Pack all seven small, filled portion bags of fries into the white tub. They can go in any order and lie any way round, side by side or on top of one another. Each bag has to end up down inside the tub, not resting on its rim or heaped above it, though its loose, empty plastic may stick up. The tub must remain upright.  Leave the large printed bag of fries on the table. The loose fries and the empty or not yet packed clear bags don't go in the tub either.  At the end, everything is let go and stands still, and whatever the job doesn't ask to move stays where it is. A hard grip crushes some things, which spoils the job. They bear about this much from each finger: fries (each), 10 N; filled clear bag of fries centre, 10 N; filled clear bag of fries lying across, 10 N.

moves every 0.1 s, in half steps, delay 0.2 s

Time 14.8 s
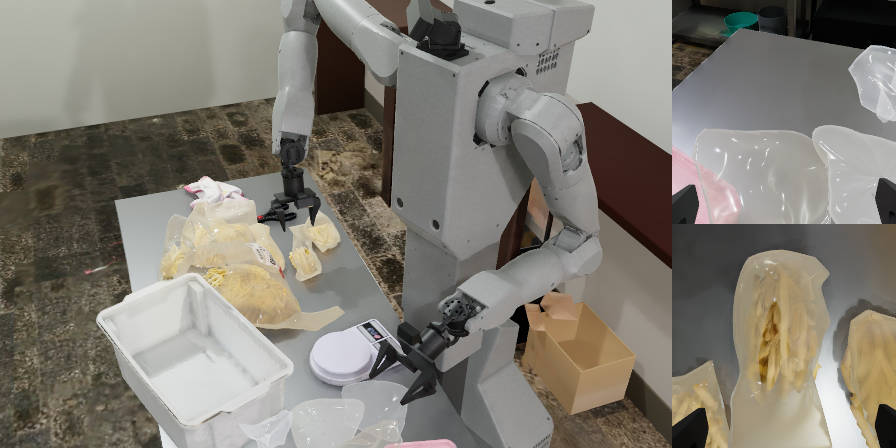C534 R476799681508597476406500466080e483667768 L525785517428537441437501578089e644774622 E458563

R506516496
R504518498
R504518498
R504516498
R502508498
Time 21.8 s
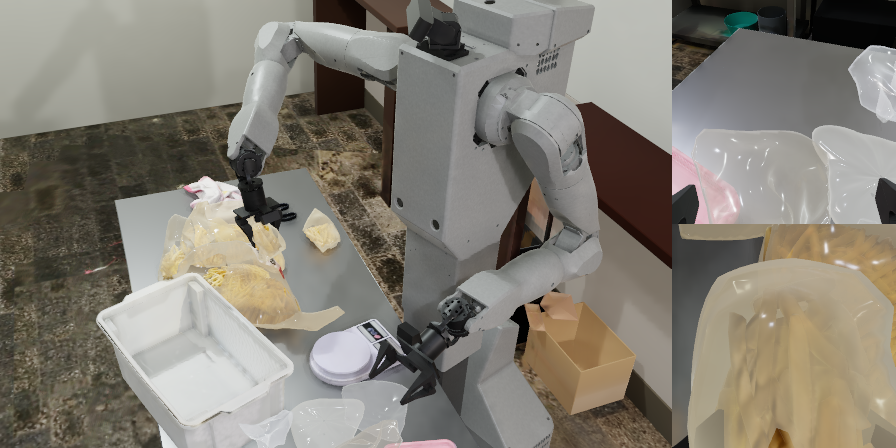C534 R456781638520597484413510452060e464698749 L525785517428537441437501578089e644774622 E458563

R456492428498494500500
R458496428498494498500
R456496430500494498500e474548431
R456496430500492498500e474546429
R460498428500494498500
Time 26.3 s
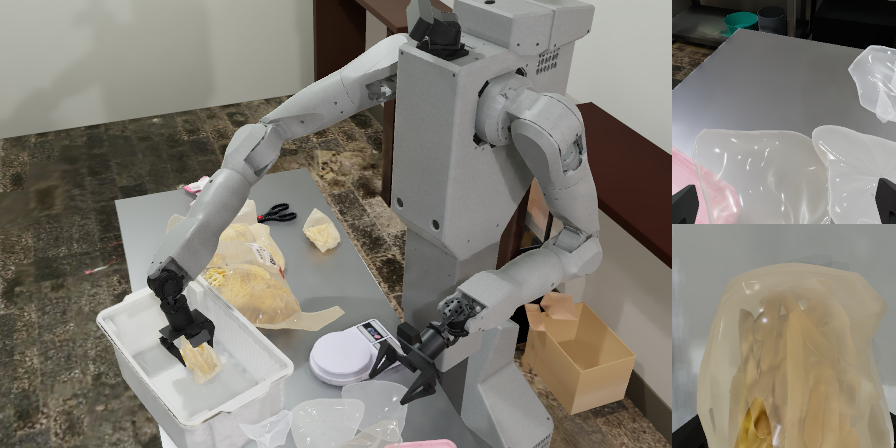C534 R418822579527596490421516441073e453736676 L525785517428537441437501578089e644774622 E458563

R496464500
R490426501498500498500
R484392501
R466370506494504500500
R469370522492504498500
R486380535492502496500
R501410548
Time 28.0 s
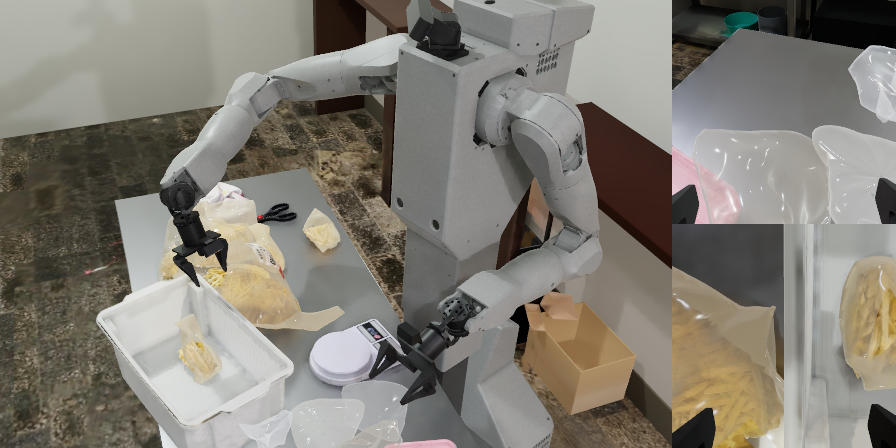C534 R429780603530593479422512438073e450719715 L525785517428537441437501578089e644774622 E458563

R534508576496500502500
R534506574496500504500
R536504574
R536504576498500502500
R534504574496500504500
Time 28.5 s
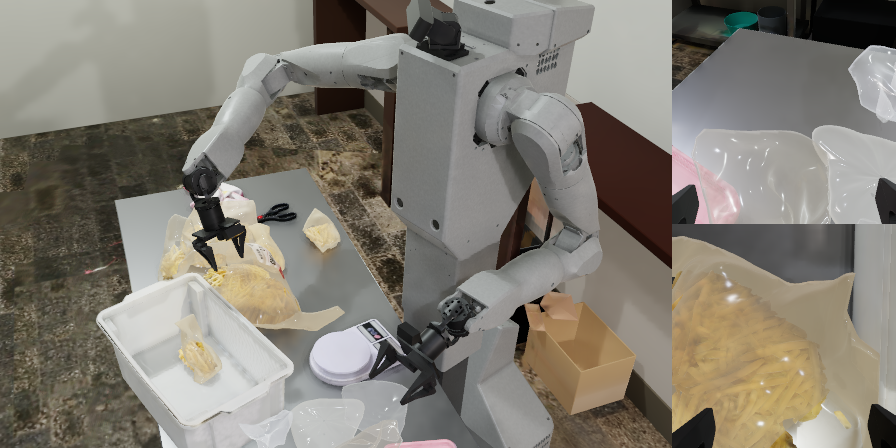C534 R437781618528593475422506438073e456712733 L525785517428537441437501578089e644774622 E458563

R532504576
R534504576500500504500e536448564
R534504572
R542506576500500502500e537436558
R545508584
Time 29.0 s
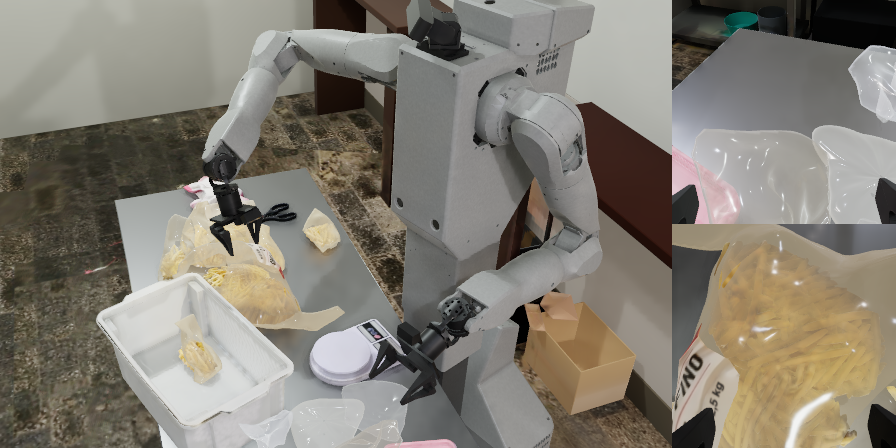C534 R445781633524593471422501437073e464701748 L525785517428537441437501578089e644774622 E458563

R537506578502500502500
R534504574
R536502574
R536502574504502502500
R536502574
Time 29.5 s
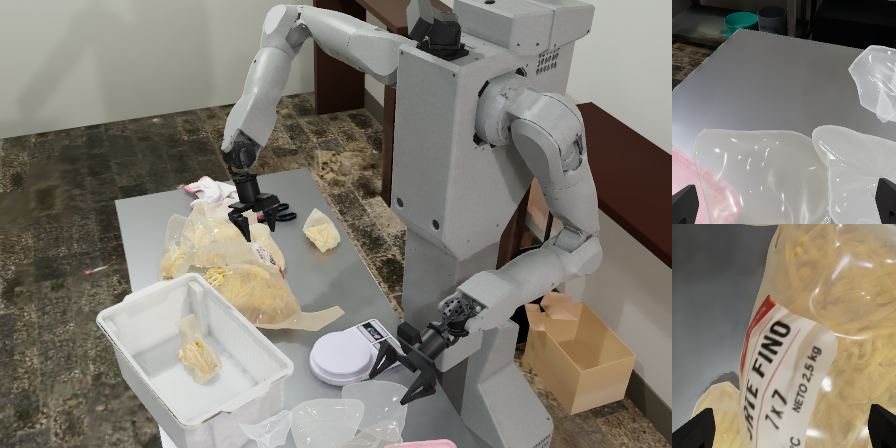C534 R454782649523593471423499437073e471686759 L525785517428537441437501578089e644774622 E458563

R536500572
R534500572504500502500
R534500572506500504500
R538502570e525424509
R536502570e522422503
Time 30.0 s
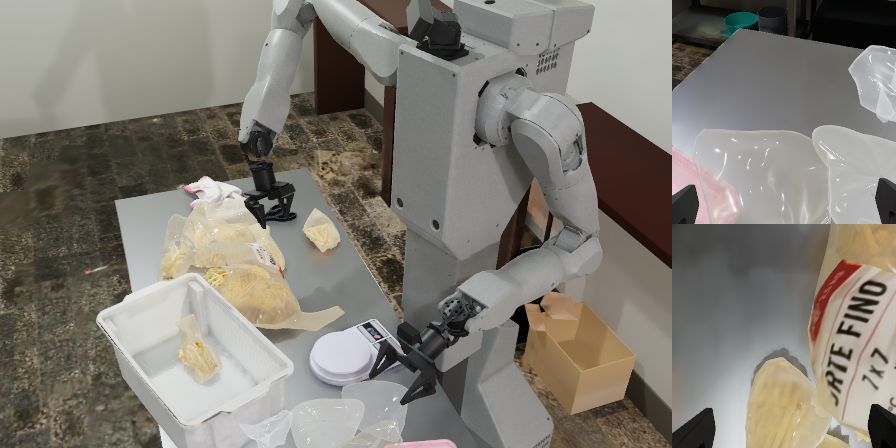C534 R463783665521594472422499437073e479670765 L525785517428537441437501578089e644774622 E458563

R538504576506500502500e524424503
R541502582508500502500
R538500574506500502500
R534500568504500504500
R536502570506500504500
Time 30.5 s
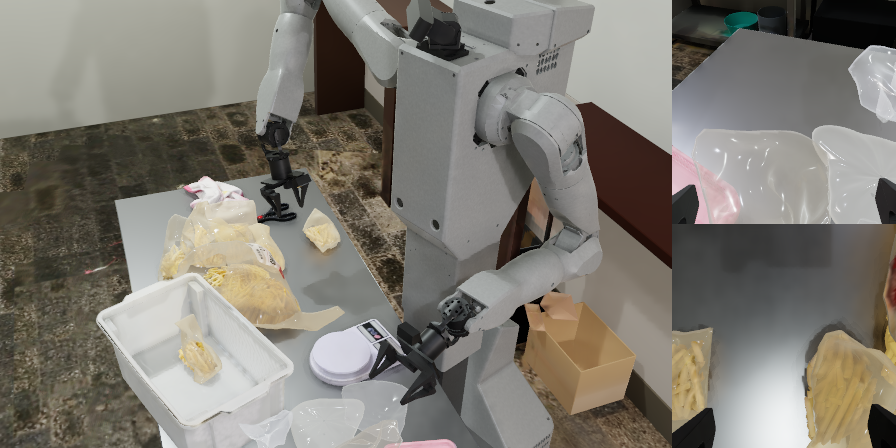C534 R472784681520595475422499437073e485654766 L525785517428537441437501578089e644774622 E458563

R538504568506500502500
R538508566506500502500
R536514564506502504500
R540520562
R539530556504500502500e491488488
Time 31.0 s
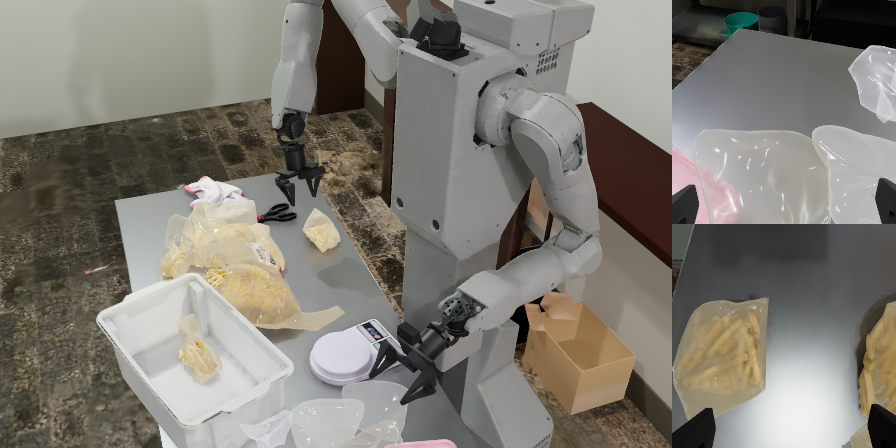C534 R480786697516596479422499437073e489643766 L525785517428537441437501578089e644774622 E458563

R537538552e483502491
R524526535
R521532523
R512536507
R516540507
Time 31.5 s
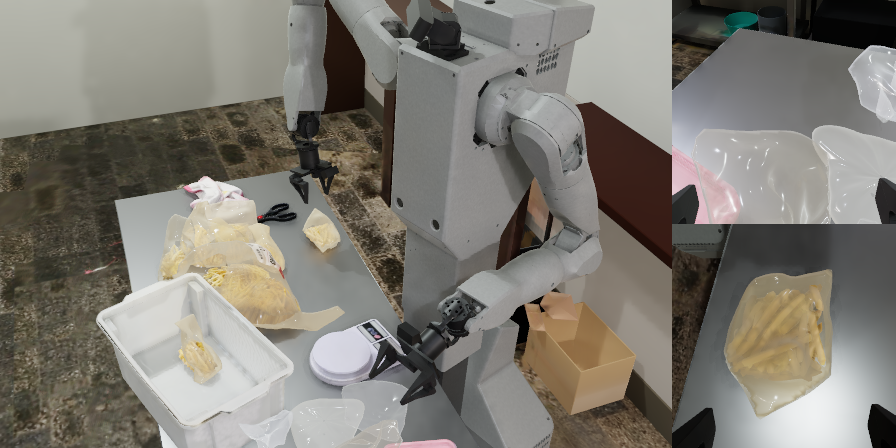C534 R488793709515597481422500438073e489641765 L525785517428537441437501578089e644774622 E458563

R515526509
R506522504
R504522502
R504524502
R508520500
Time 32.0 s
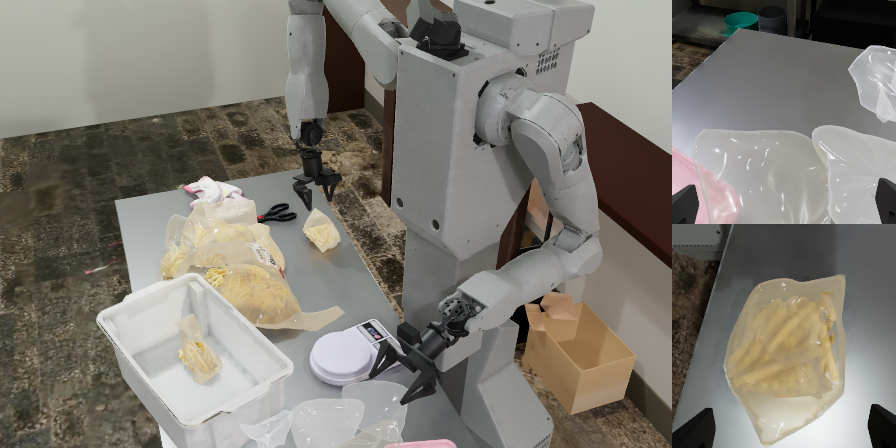C534 R490799709515597481422499437073e486647765 L525785517428537441437501578089e644774622 E458563

R504518500
R504516502
R504516502
R504516504
R502510502
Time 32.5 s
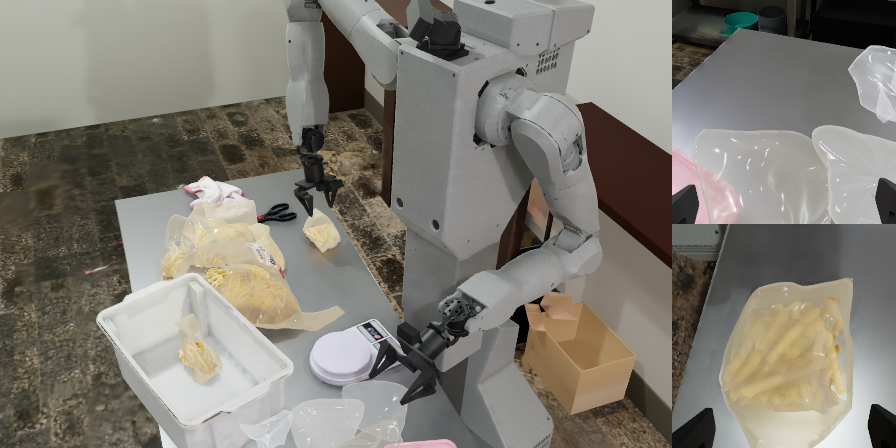C534 R492804709515597480422500437073e485652766 L525785517428537441437501578089e644774622 E458563

R500504502
hold
hold
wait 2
R504522500502500502517
R508544494502502502517
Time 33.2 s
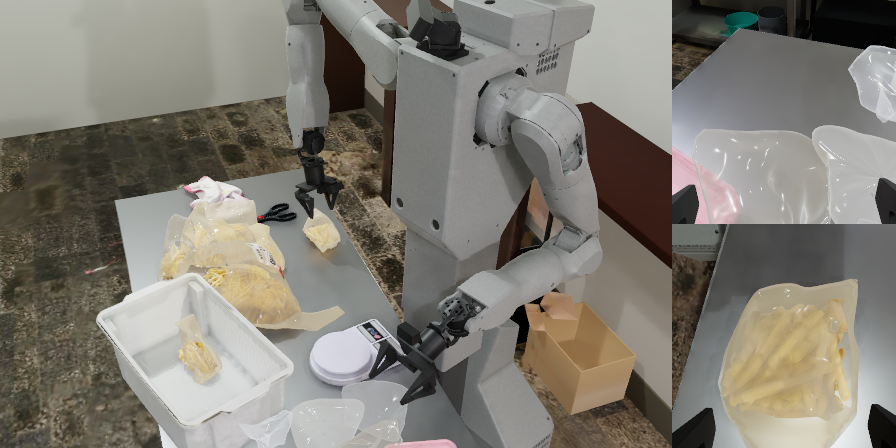C534 R492805709515597480422500437073e484655766 L525785517428537441437501578089e644774622 E458563

R513560487502502500510
R515558483
R509536487
R510530491
R508530492
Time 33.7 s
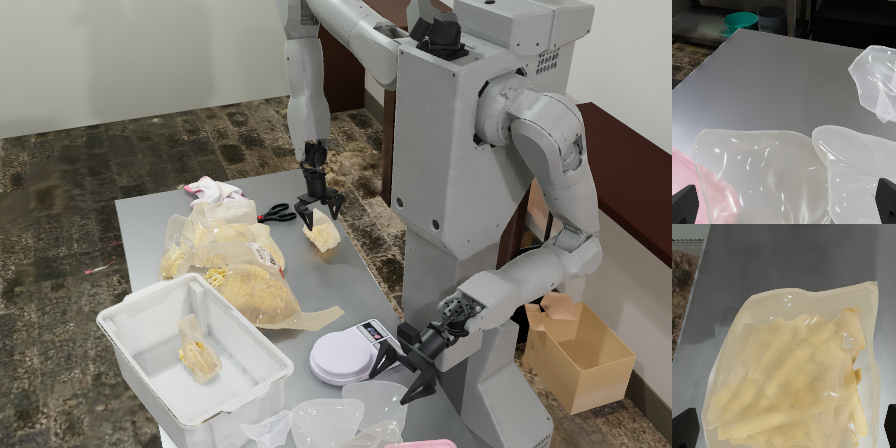C534 R493815707514597482421500438089e481665766 L525785517428537441437501578089e644774622 E458563

R506532496
R508528492
R508522492
R504518496
R504516498
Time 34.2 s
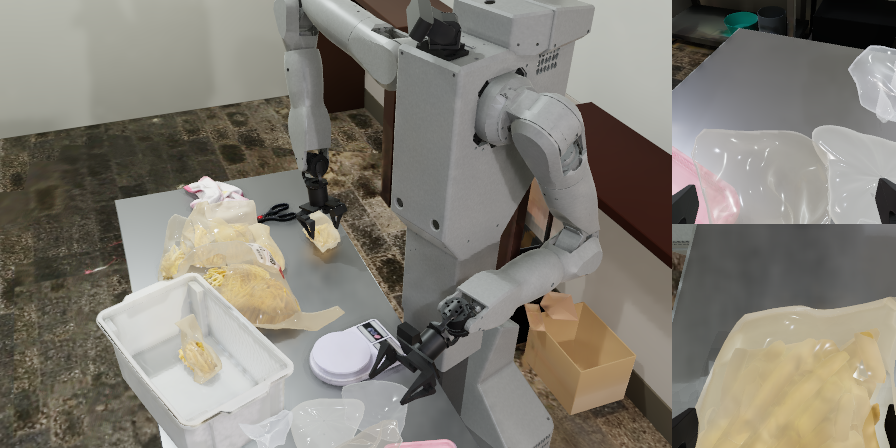C534 R494822706514597482421500438089e480672766 L525785517428537441437501578089e644774622 E458563

R504516496
R506516496
R504514496
R504508498
hold
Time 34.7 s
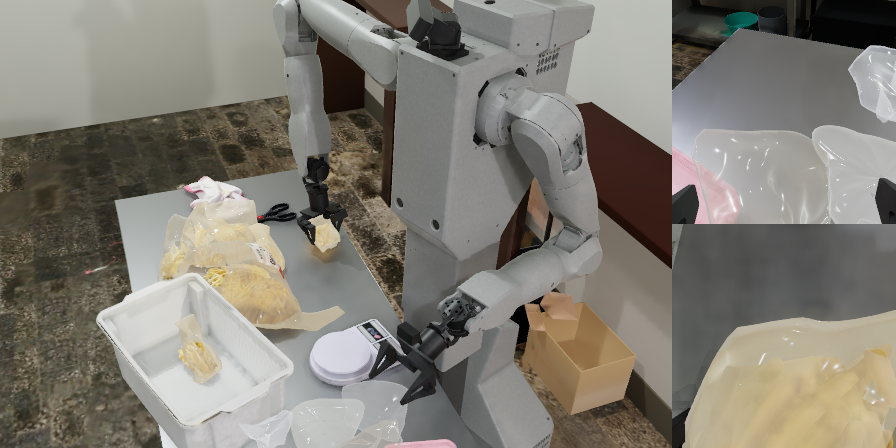C534 R494826706514597482421500438089e479676766 L525785517428537441437501578089e644774622 E458563

hold
hold
R502500500500500500495
R500500500500500500495
R500500500500500500495
R500500500500500500495
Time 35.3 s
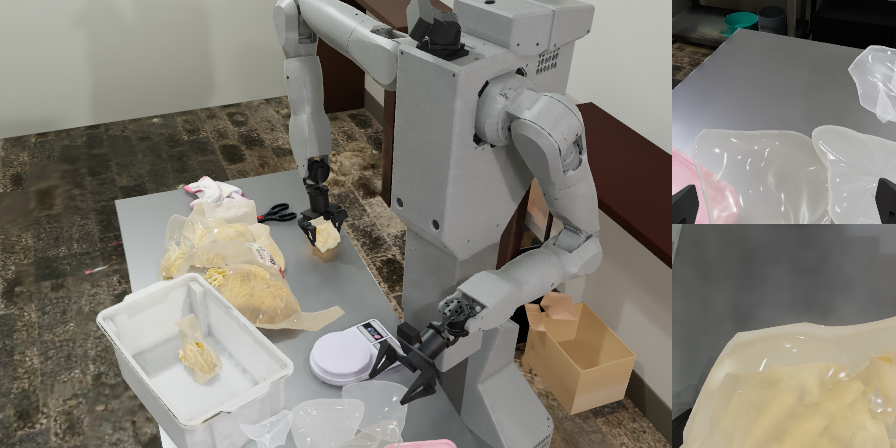C534 R495826705514597482421500438086e479677766 L525785517428537441437501578089e644774622 E458563

R500500500500500500495
R500500500500500500495
R500500500500500500495
R500500500500500500495
R500498498500500500495
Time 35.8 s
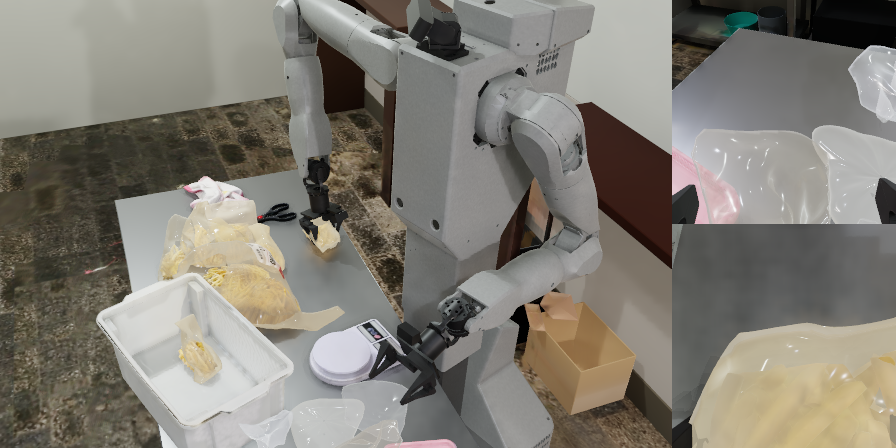C534 R495826705514597482421500438076e479677766 L525785517428537441437501578089e644774622 E458563

R500498498500500500495
R500500500500500500495
R498500500500500500495
R500498498500500500495
R500500500500500500495
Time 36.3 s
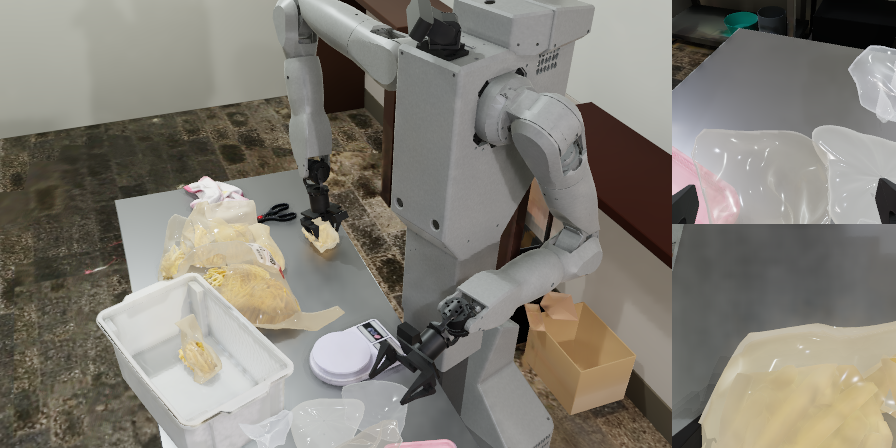C534 R495826706514597482421500438070e479677766 L525785517428537441437501578089e644774622 E458563

R500500500500502500508
hold
R498462498
R500424500498500498500
R493390490
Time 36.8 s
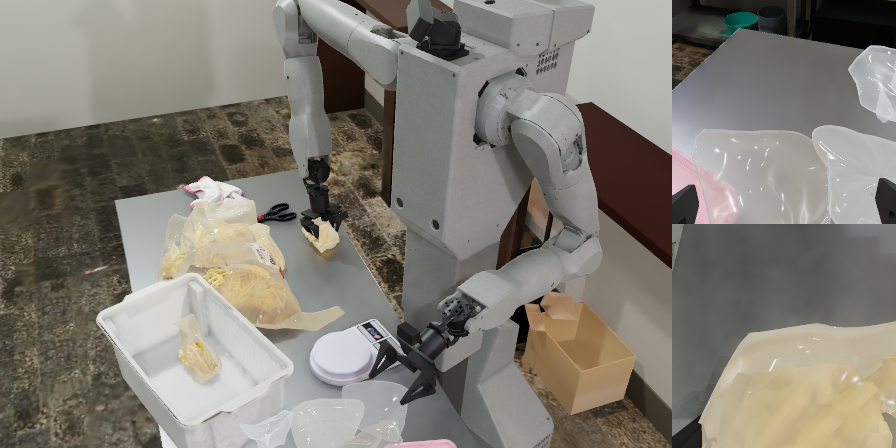C534 R495826705514597482421500438070e480675766 L525785517428537441437501578089e644774622 E458563

R471380486498500500500
R457388456494500500500
R454398439492500496500
R468440458
R485476483e498482494
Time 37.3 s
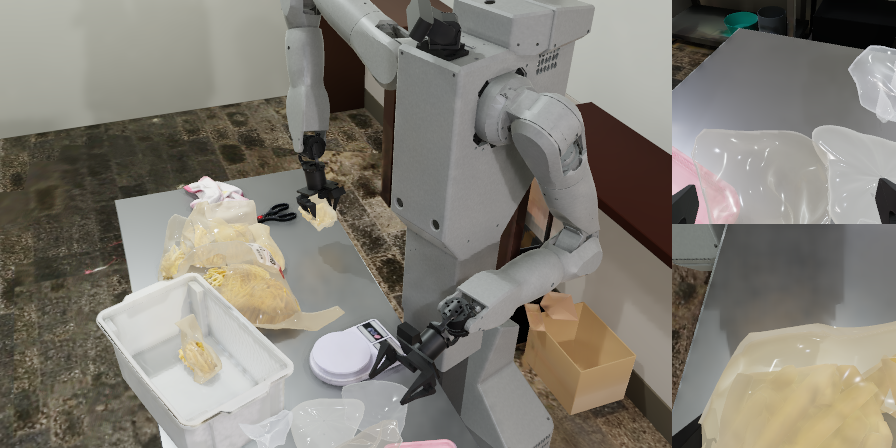C534 R492802700517597480421501438070e483657766 L525785517428537441437501578089e644774622 E458563

R504498502e494494494
R508502506
hold
hold
hold
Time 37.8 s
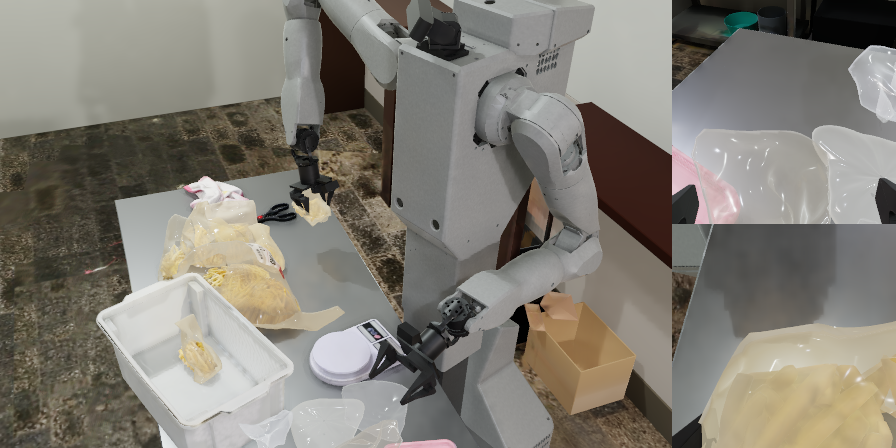C534 R489797696518596478422500438070e484652765 L525785517428537441437501578089e644774622 E458563

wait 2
R485472477498502498500
R469444454
R458436438494498500500
R459444446
R465458452498500498500
R465462448
R457468442496500500500
